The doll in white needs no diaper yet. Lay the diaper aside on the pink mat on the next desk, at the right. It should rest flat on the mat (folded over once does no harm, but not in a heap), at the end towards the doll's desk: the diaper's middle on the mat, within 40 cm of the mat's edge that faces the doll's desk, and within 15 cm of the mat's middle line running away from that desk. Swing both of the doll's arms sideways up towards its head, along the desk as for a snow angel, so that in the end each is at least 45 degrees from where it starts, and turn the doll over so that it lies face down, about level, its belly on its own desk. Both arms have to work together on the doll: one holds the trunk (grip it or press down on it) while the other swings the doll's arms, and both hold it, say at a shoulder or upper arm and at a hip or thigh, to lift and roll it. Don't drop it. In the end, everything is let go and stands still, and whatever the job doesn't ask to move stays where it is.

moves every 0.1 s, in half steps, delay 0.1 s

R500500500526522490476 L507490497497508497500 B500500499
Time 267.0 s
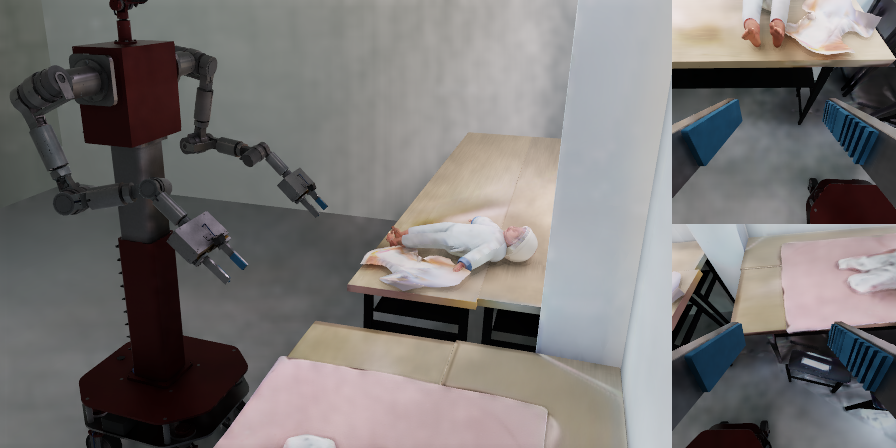C520 R436669628572564473462504408075e321634668 L486690812569569477466502406074e375636859 E500543

R497502499551546481476 L515486501493514494500
R498502501547544482491 L515486501493514494500
R498502501549544482500e512502532 L515486501495514493500
R497502499554548480500e513500529 L517484500495516493500
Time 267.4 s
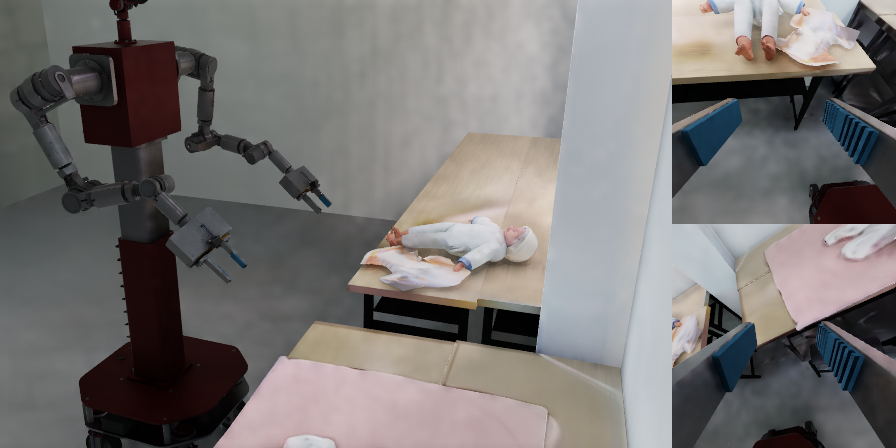C520 R437668629572563473441537429053e324634674 L489687811569564467457500410074e378635865 E500543

R497502499549542482500 L513486501496514495500
R497502499549542482500 L513488501493514494500
R497502499555550481500 L517484500493516492500
R498502501547544484500 L516486503496514495500
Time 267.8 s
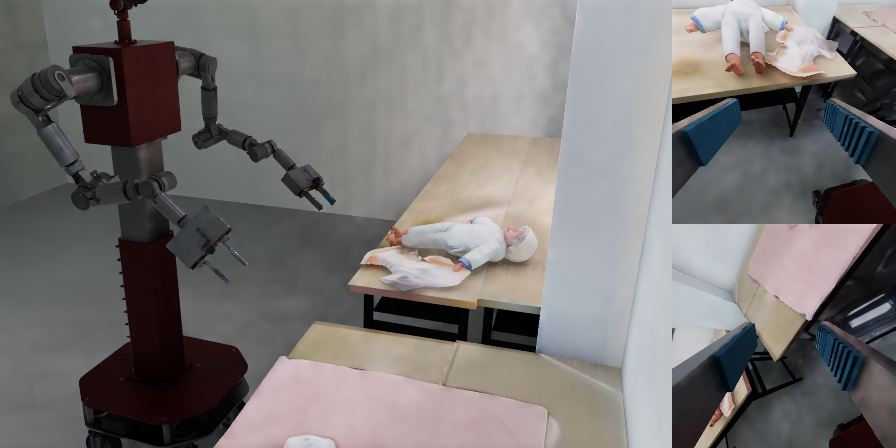C520 R437668629572564473431570481052e328634682 L492682809567558454444498417074e386630877 E500543

R499504503549544482500e505498513 L518486502496514495500
R498504501554548479500e500500506 L519484499493516494500
R497502499547542482500 L515484501493514494500
R497502497549544482500 L516484503495514493500
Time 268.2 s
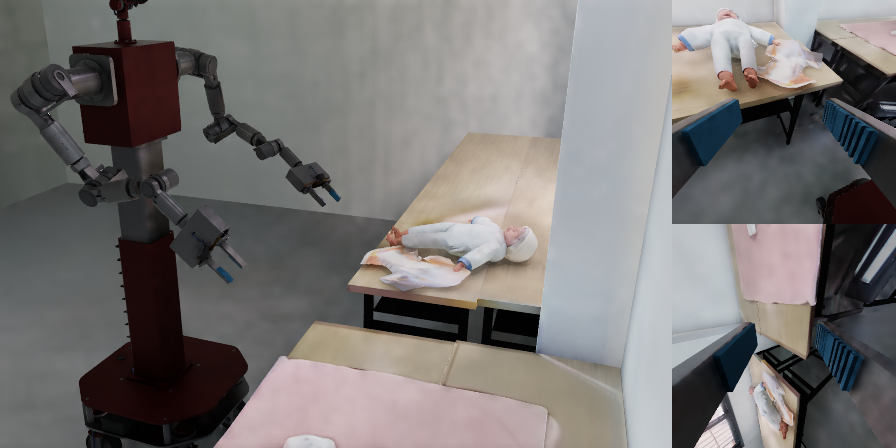C520 R437668629572564473444577531052e331633687 L495679808564552443435498424074e395622886 E500543

R497502499554548479500e511494517 L520482501495516491500
R498502501549542482500e503498507 L518484502495514493500
R497502499543538484500 L515486501496514495500
R495504498544540486500 L515486499494514496500
